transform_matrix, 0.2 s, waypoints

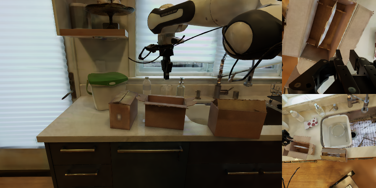R 669 -116 267, -2 -6 -100, 90 -43 1, 23. Camera 53 462 434, 79 -53 -30, -55 -83 0
matrix: 0.434 0.901 -0.015 0.669 0.899 -0.434 -0.057 -0.116 -0.058 0.011 -0.998 0.267; gripper: 0.023

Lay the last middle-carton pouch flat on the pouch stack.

matrix: 0.688 0.725 -0.003 0.651 0.725 -0.688 -0.003 -0.092 -0.004 0.000 -1.000 0.268
